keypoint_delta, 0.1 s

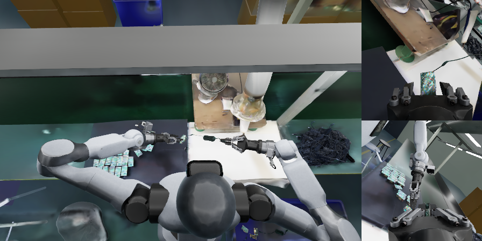R 202 879 333, -95 20 25, 7 -64 77, 8. L -16 1040 410, 80 55 23, 56 -57 -60, 56. Camera 1927, -1 89 45, 100 1 0

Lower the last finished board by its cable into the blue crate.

R506498496502495509501506497 L471481494502495498497501503
